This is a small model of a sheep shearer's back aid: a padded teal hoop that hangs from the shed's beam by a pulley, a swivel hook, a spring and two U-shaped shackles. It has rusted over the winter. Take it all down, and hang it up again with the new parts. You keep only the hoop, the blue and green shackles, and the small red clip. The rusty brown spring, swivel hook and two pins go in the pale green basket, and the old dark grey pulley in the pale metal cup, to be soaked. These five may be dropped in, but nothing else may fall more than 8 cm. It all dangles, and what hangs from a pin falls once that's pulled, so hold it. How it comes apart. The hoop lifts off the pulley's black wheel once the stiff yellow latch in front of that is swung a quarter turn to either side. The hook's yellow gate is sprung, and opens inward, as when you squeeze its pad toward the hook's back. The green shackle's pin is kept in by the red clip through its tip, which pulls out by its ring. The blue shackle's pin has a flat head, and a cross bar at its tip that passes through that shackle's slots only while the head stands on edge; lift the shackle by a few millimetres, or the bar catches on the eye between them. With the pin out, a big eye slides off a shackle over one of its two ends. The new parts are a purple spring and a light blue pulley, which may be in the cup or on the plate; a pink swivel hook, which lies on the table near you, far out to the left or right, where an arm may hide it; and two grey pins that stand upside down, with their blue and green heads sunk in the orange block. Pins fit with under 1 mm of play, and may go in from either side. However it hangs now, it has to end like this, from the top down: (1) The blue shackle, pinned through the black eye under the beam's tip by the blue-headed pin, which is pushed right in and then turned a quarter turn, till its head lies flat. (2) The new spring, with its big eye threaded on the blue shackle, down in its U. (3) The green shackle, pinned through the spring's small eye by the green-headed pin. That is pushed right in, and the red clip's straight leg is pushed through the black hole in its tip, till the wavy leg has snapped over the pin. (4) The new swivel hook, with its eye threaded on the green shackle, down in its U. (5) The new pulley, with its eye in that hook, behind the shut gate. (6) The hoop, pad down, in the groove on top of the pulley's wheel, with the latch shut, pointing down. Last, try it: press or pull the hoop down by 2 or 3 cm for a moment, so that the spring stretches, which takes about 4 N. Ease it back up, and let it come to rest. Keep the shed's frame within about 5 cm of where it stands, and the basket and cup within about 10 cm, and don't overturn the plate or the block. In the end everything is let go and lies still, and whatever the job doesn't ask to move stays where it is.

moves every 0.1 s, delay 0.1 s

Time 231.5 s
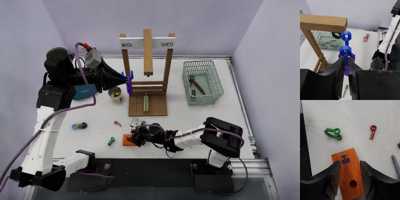C559 R477724327410533530532500595034 L481629346598503519519499402006

R509499493506501510500
R508503496505501506500
R504498498504501505500
R501492500504501506500
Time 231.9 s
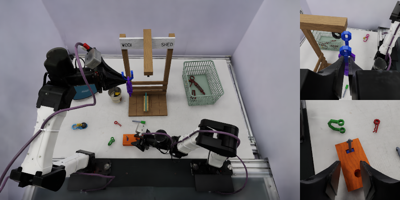C559 R480727325410530531532500595034 L481629346598503519519499402006

R500490501504501506500
R501492500504501505500
R502494500503500504500
R502495499503500503500
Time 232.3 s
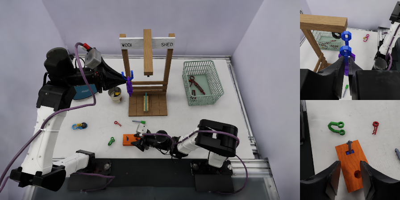C559 R480726325409527532533499594034 L481629346598503519519499402006

R501496500503500503500
R500495500502500503500
R499496500
R500497500
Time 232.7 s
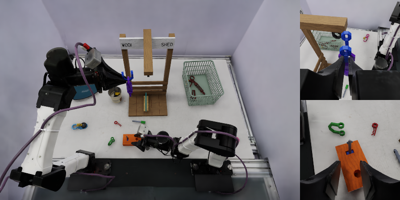C559 R480725325409524532533498594034 L481629346598503519519499402006

hold
hold
hold
hold
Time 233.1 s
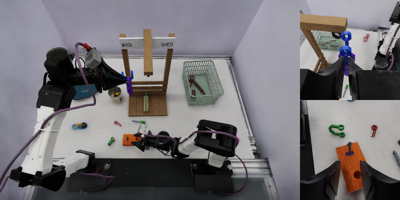C559 R480725325408523532533498594034 L481629346598503519519499402006

R493502502500500499491
R486504504500500499491
R478505506500500499493
R470502509
R474497508
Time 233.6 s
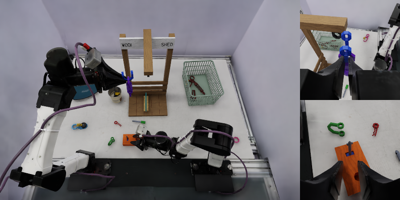C559 R476727326409525532533498594026 L481629346598503519519499402006

R481496506
R490498503
R493499502
R494500502
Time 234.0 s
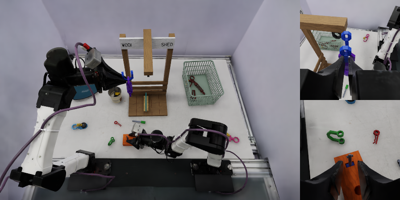C559 R473727327408523532533498594026 L481629346598503519519499402006

R494499502
R494499502
R494499502
R495499501
R497500501
hold
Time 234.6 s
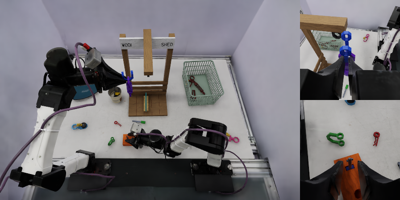C559 R472726327408523532533497594026 L481629346598503519519499402006

hold
hold
hold
hold
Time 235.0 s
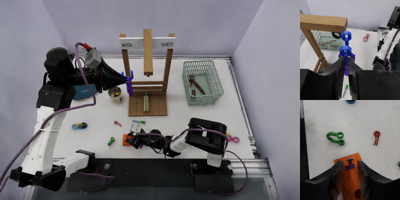C559 R472727327409524532533497594026 L481629346598503519519499402006

hold
R500499500500500501474
R500499500500500501474
R500499500500500501483
R500499500500500500495
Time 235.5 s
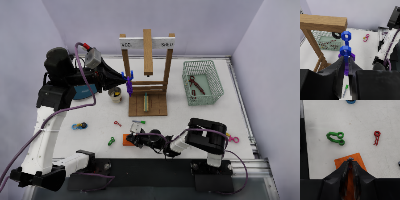C559 R472727327409524532533497594005 L481629346598503519519499402006

R500499500500500500495
R500499500500500500495
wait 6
R500500500
R500501500
R501499500
R501497500499500499495
R501493500
R501488500
R501483500
R501479500
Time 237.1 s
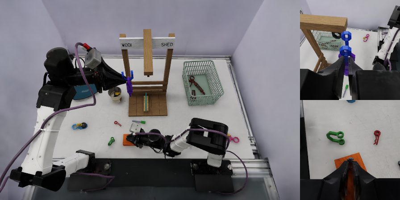C559 R472726327409526532533497595005 L481629346598503519519499402006

R500478500
R500480500500500502495
R500483500
R500485500
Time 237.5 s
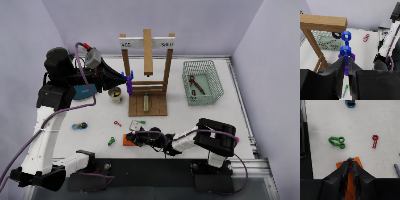C559 R472721327409526532533497595005 L481629346598503519519499402006

R499486500
R499486501
R499488501
R499490500
